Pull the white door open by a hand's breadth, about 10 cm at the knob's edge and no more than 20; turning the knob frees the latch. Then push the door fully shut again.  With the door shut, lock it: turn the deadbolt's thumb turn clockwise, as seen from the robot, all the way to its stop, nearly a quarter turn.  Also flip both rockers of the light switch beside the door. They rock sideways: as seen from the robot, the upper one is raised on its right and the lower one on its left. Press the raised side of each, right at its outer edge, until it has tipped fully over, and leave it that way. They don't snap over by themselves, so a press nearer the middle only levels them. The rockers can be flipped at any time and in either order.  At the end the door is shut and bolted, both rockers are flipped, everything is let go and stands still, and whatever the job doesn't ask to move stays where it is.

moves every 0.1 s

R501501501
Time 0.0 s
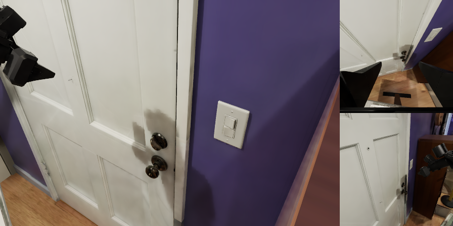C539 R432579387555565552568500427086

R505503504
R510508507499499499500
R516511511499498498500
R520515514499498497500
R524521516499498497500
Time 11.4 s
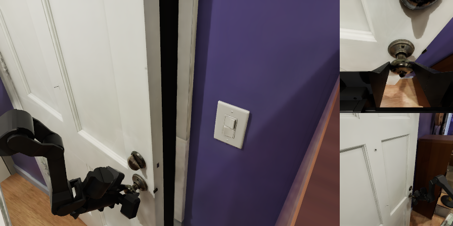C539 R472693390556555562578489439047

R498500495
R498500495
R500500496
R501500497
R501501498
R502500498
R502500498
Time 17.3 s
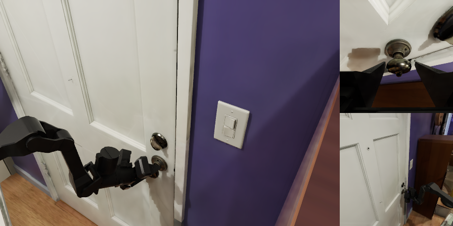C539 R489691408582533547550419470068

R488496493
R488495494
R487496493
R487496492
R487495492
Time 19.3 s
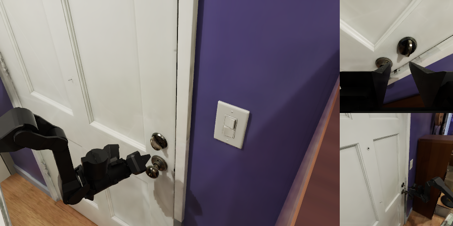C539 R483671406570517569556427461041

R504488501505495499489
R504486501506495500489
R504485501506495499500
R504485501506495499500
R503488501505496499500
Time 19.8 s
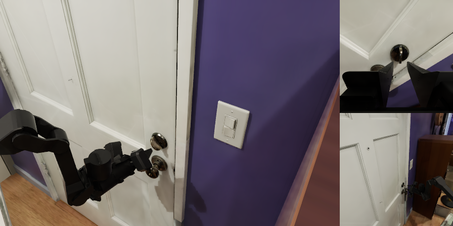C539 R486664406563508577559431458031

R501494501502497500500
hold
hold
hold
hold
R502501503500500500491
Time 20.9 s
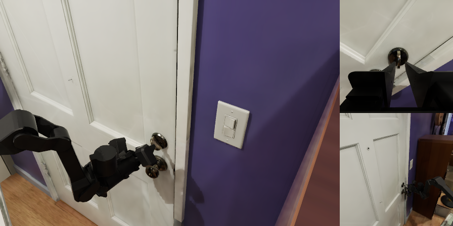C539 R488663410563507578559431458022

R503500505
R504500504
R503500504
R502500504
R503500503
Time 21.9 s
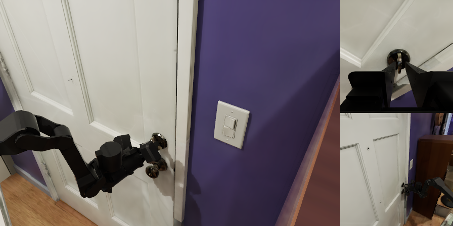C539 R491663414562507578560431458022

R503500503
R503500504
R502500503
R501500502501500500484
R500501500501500500484
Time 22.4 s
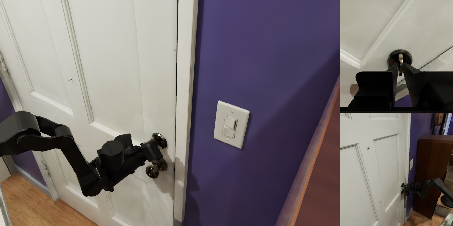C539 R491663415562507578560431459008

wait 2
R500498501
R501498500
R500500500509500511500
R501499499518500521500
R501499500528501533500
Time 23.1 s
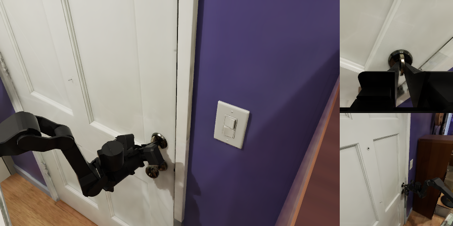C539 R491663415562507579571452448007

R500500500533501539500
R500499500536502541500
R501500499536502542500
R501499500534501539500
R500499500530501536500
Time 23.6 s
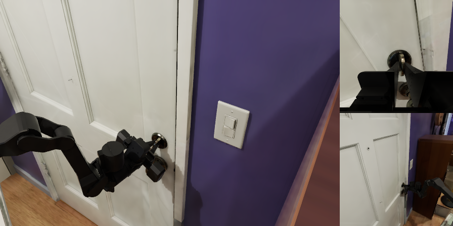C539 R491663415562506578570540441007

R500500500524501529500
R500500500520501524500
R499500501511500512500
R499501501503500504500
hold
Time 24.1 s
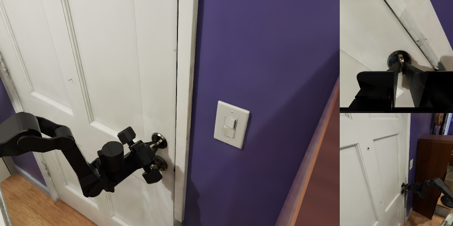C539 R492662415563506578554569451009

hold
hold
hold
R500501500500500500516
R500501500500500500516
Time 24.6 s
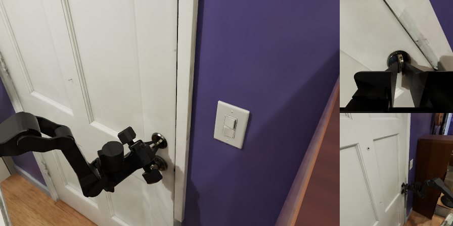C539 R492662415563506577554569451020

R500499500500500500511
hold
hold
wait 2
R496500496
R493498491
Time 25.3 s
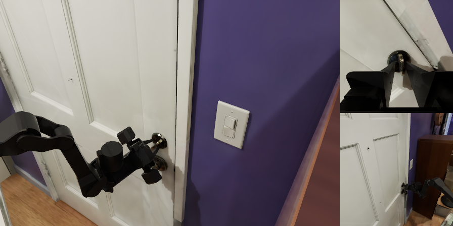C539 R491662414563506577553569451025

R492498488
R492499486
R492498487
R492498488
R492498489
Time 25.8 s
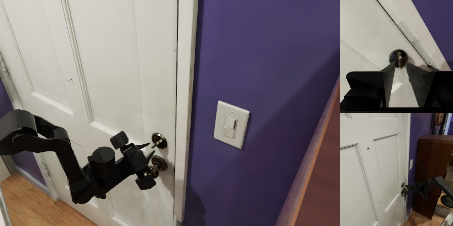C539 R487661408563506577553569451025

R500495490498501499495
R505492491496501498495
R509490492496502497500
R509491491496502497500
R509491492496502497500
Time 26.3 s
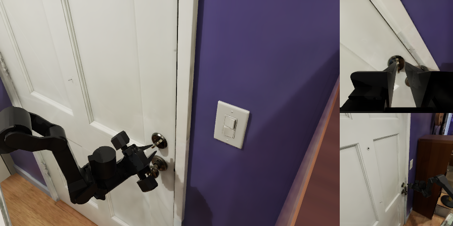C539 R490657404565508575555564446018

R509492492495502497500
R508492493496502497500
R508493494496501498500
R509492493496501498500
R510490494496502497500
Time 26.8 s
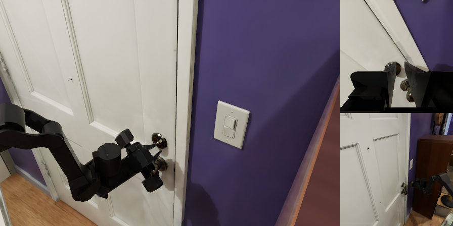C539 R494654400567510573556557440018

R510490493496502497500
R510491493496502498500
R510490493496502497500
R510491493496502497500
R507493495497501498500
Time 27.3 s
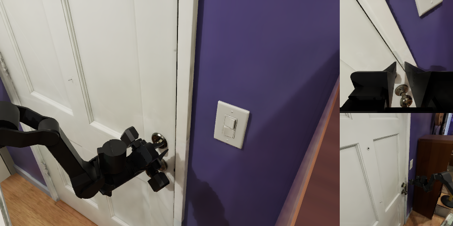C539 R499649397570512571557551435018

R507494495497501499494
R508493495497501498494
R510491494496502497500
R511490493496502497500
R511490492496502498500
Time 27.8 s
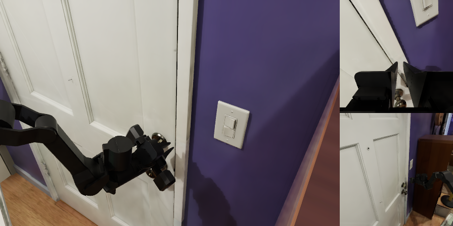C539 R504646395572513568557544431012

R510491493496502498500
R510490493496502497500
R507493495497501497500
R507494495497501498500
R509492494497502498500
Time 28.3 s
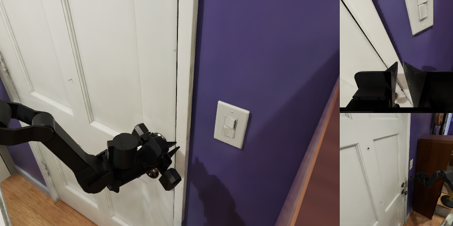C539 R508642392574514566557538428012

R510490493496502497500
R510490493496501497500
R510490493496501498500
R511489493496502498500
R510491493496502497500
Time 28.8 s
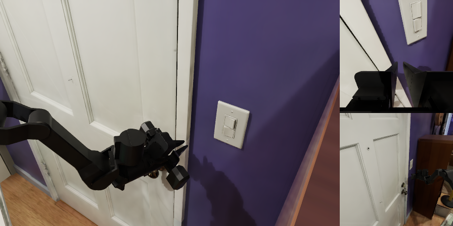C539 R513638389576515563557531424012

R506493496497501498500
R507494495497501498495
R509492494497502498495
R511489493496502497500
R510490493496502497505
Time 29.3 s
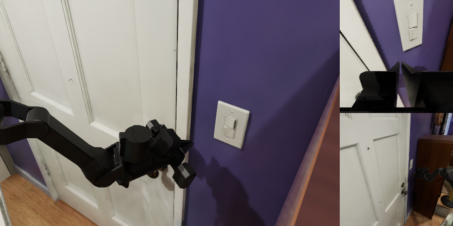C539 R517634386578516560556524421004

R510491493496502497500
R510491493496502498500
R510490493496501497500
R507493494497501498500
R507493494497502498500
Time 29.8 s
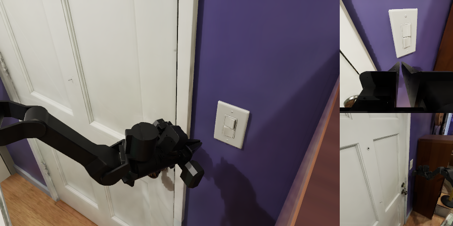C539 R522630383580516557555517418004

R508493495497502498500
R510489494496502497500
R511490493496502497500
R511490492495502497500
R511490492495502498500
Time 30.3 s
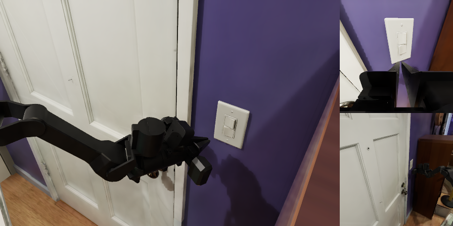C539 R527626380582516554554508416004

R510491492496502498500
R506494495
R505497500499500499495
R506499502498500499495
R507497504
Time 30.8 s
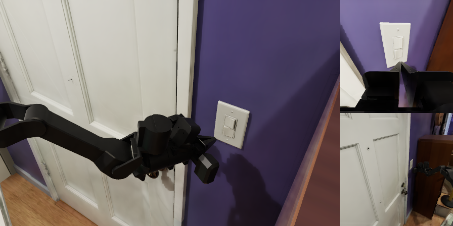C539 R531624379583516553553504415000

R506496503
R505498503
R505499502499501500500
R505499501
R504499501
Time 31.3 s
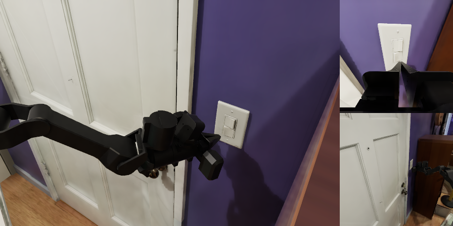C539 R533623380584517552552503415000

R503498502499500499500
R504499501
R504498502
R504498502
R504499502499501500500
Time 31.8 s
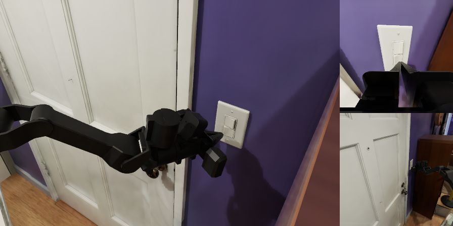C539 R535622382584516552552501415000

R504499502
R504499501
R504498502499500499500
R503498501
hold
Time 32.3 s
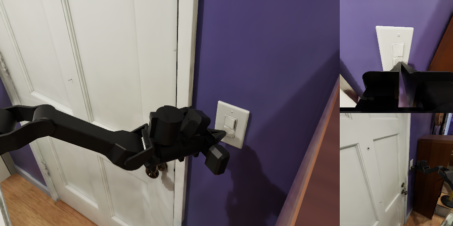C539 R537622382585516551552500414000

hold
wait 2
R501502500
R501502502500499500500
R501501503500498500500
R501501504500497500500
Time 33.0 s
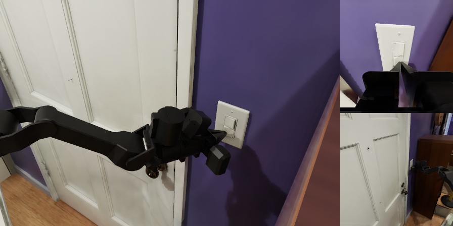C539 R537622383584517552553500415000

R501501504
R501500504500498500500
R501500504500498500500
R501500504500498500500
R500499503500498499500
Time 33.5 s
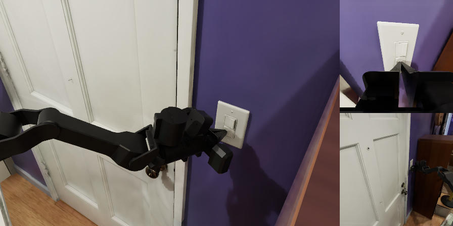C539 R538623385582517555555500417000

R500499503
R500499503500498500500
R500499503
R500499502
R499499502
